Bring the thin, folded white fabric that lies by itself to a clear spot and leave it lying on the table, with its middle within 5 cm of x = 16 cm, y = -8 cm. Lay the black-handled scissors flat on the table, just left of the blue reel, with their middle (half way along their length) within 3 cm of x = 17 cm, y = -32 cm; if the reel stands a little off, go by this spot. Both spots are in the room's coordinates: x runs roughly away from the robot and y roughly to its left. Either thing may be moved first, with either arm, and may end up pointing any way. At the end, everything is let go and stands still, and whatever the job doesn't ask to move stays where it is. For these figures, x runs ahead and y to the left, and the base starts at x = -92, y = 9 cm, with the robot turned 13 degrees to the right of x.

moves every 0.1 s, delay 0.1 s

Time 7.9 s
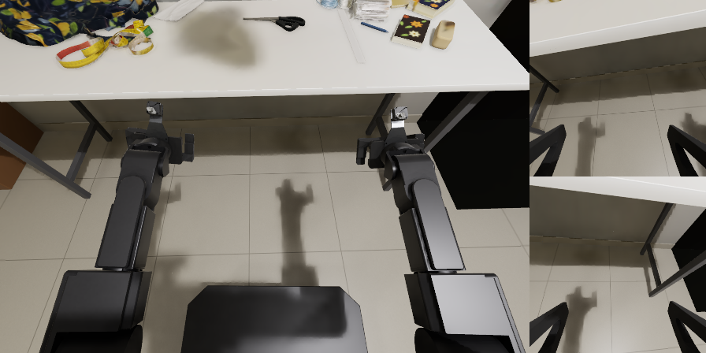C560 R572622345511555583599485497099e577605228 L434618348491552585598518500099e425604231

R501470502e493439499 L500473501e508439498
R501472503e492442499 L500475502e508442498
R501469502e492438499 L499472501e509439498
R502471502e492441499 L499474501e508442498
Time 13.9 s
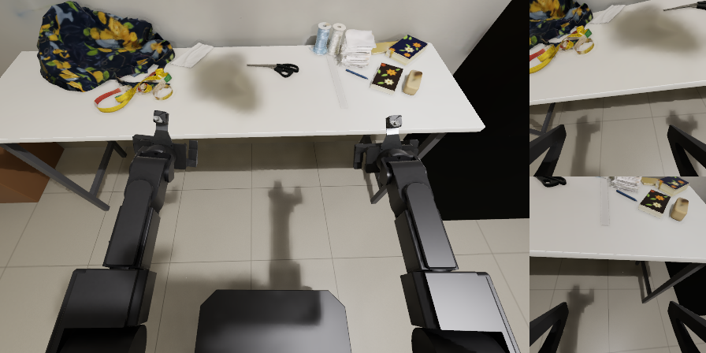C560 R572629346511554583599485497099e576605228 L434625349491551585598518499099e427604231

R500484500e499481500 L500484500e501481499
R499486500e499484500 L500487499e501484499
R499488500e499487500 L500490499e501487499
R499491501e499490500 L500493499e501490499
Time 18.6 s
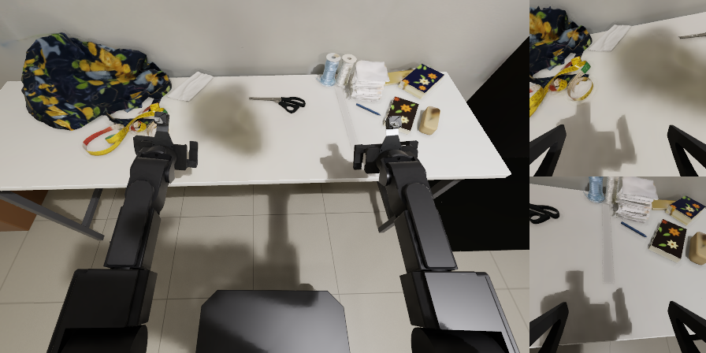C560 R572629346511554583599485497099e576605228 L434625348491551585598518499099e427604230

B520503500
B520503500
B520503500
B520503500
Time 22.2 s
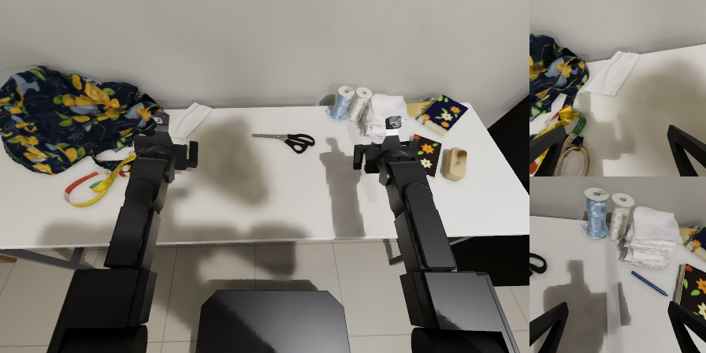C560 R572629346511554583599485497099e576605228 L434625348491551585598518499099e427604230

B520503500
B520502500
B520502500
B521503500
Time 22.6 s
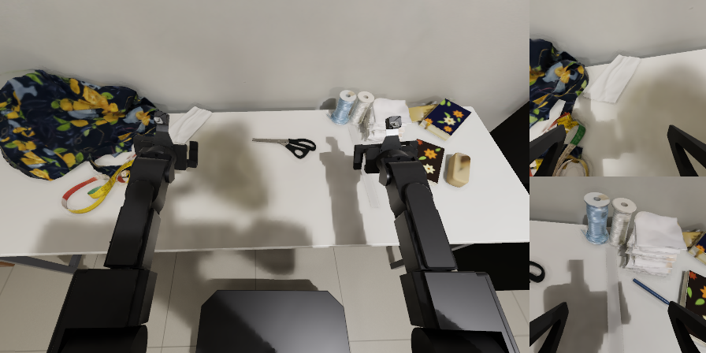C560 R572629346511554583599485497099e576605228 L434625348491551585598518499099e427604230

B521503500
B521503500
B521503500
B521503500
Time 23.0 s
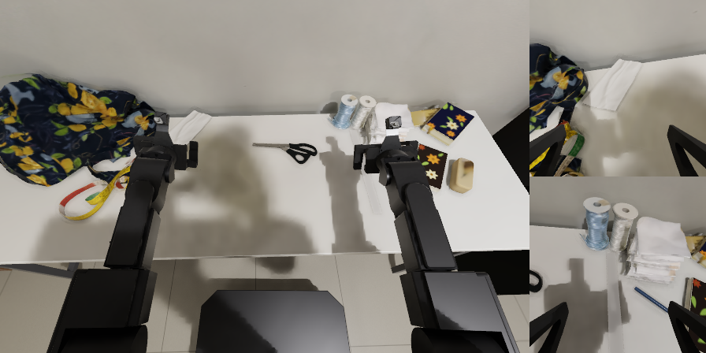C560 R572629346511554583599485497099e576605228 L434625348491551585598518499099e427604230

B520503500
B520503500
B520503500
B520503500
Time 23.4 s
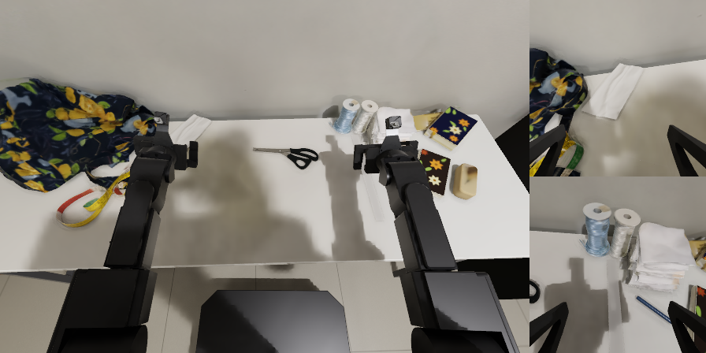C560 R572629346511554583599485497099e576605228 L434625348491551585598518499099e427604230

B521503500
B521503500
B521503500
B521503500
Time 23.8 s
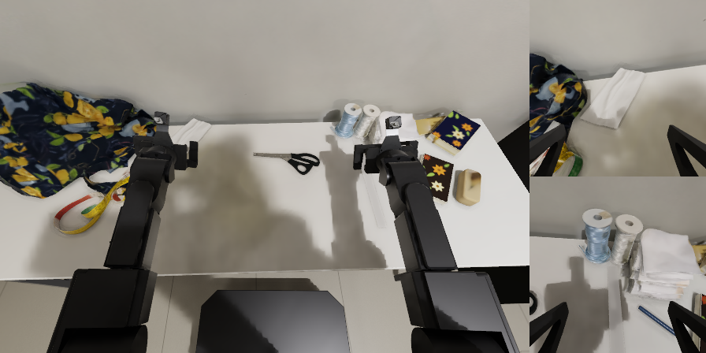C560 R572629346511554583599485497099e576605228 L434625348491551585598518499099e427604230

B521503500
B520503500
B520503500
B520503500
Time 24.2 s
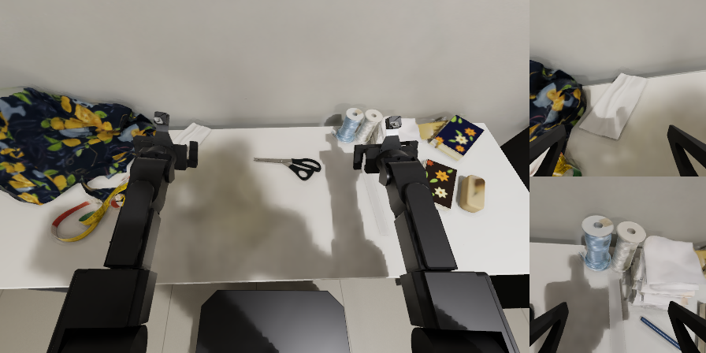C560 R572629346511554583599485497099e576605228 L434625348491551585598518499099e427604230

B520503500
B521503500
B521503500
B521503500
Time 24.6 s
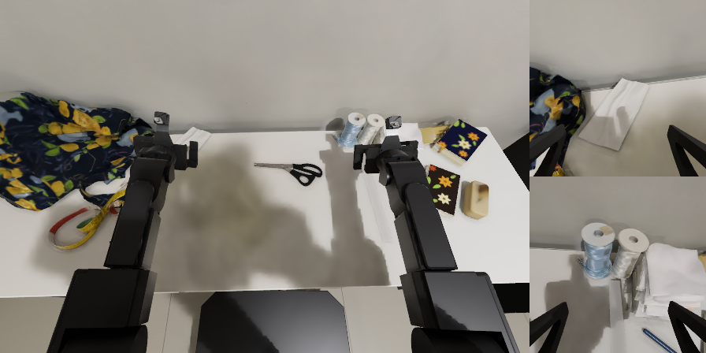C560 R572629346511554583599485497099e576605228 L434625348491551585598518499099e427604230

B521503500
B521502500
B520502500
B520502500
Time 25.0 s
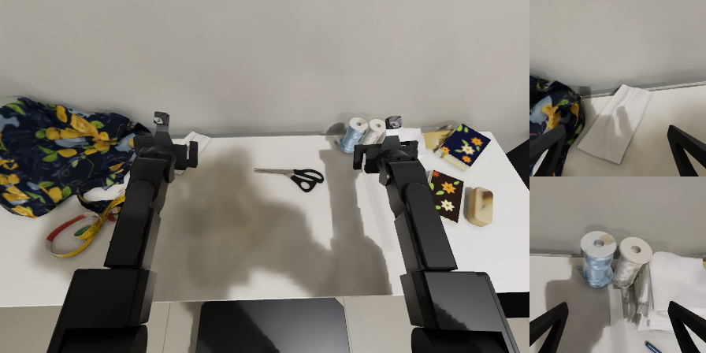C560 R572629346511554583599485497099e576605228 L434625348491551585598518499099e427604230

B520503500
B520503500
B521503500
B516503500
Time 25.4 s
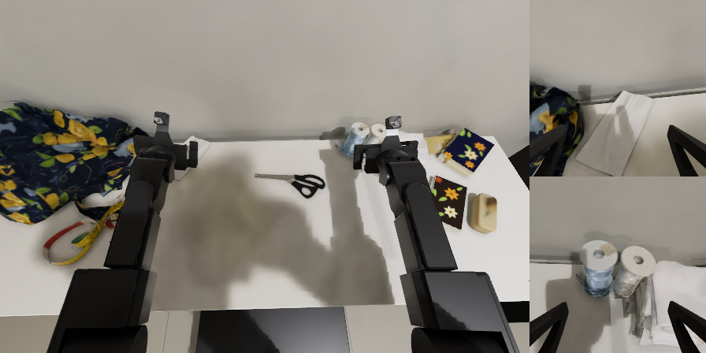C560 R572629346511554583599485497099e576605228 L434625348491551585598518499099e427604230

B511502500
B506502500
hold
hold
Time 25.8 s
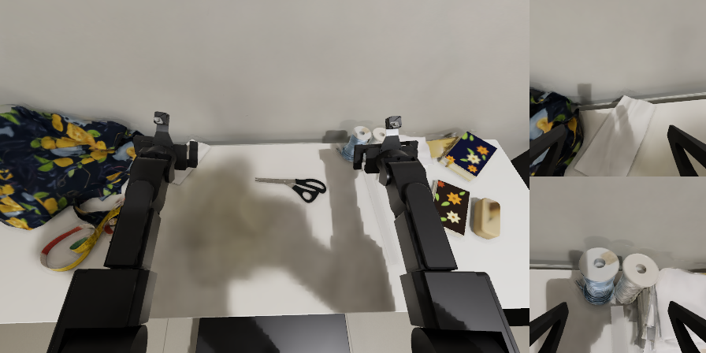C560 R572629346511554583599485497099e576605228 L434625348491551585598518499099e427604230

hold
R495502497497496499500
R490503495495493497500
R486503493493489495500
R485503491491486493500
